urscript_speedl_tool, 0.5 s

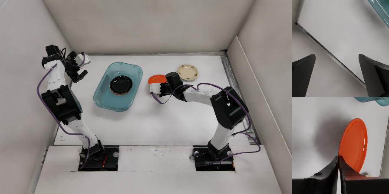R 82 827 551, -59 66 46, -6 -60 79, 4. L -408 723 608, 28 76 59, 54 39 -75, 85. Camera 906, -1 86 51, 100 1 0

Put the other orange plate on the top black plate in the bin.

speedl(in_tool([0.114, 0.076, -0.023, -0.12, -0.09, 0.04]), a=5) # right
rq_move(255) # right
speedl(in_tool([0.000, 0.000, 0.000, 0.00, 0.00, 0.00]), a=5) # left
rq_move(0) # left
